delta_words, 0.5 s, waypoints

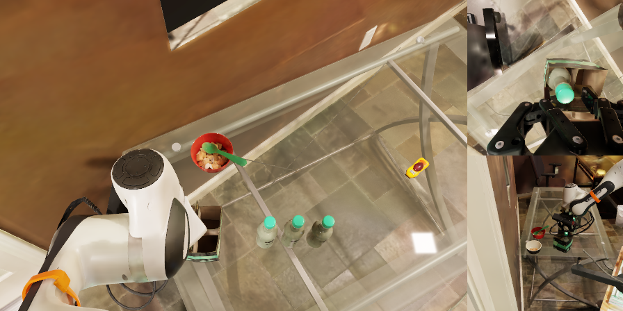R -126 787 212, 0 100 0, 4 0 100, 52. Camera 958, 0 89 45, 100 1 0

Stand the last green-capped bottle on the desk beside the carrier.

R right 1 down 14 near 1 tipaway 0
